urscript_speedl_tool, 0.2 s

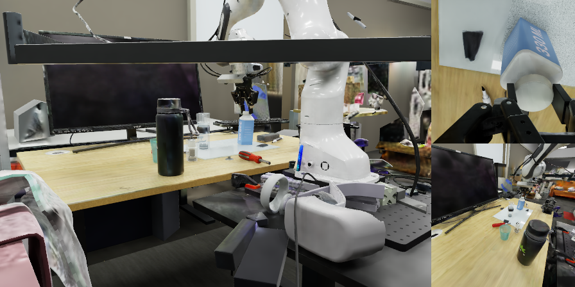R 138 131 1530, 14 98 14, -71 0 70, 39. Camera 286, 0 18 98, 100 0 0

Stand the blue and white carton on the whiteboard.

speedl(in_tool([0.000, 0.000, 0.000, 0.00, 0.00, 0.00]), a=5)
rq_move(255)
